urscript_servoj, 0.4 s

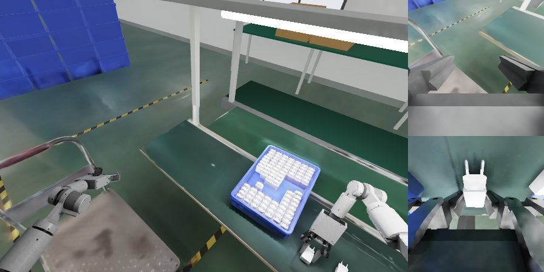R joints 108 -72 -71 -47 34 99 29, 376 -438 29, -37 33 -87, -68 -74 1, 36. L joints 79 96 -97 -81 12 43 -17, 689 473 161, 74 -1 -67, -1 -100 0, 74. Torso joints 176. Base. Camera 105 -1 956, 74 1 -68, 1 -100 0
servoj([1.8884, -1.2555, -1.2344, -0.8262, 0.5876, 1.7308, 0.5085]) # right
rq_move(133) # right
servoj([1.3798, 1.6809, -1.6924, -1.4215, 0.2071, 0.7564, -0.2987]) # left
rq_move(0) # left
set_torso([0.176])
set_base([0.000, 0.000, 0.0000])

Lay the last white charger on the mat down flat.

servoj([1.8924, -1.2555, -1.2355, -0.8078, 0.5849, 1.7176, 0.5022]) # right
rq_move(168) # right
set_base([0.000, 0.000, 0.0001])
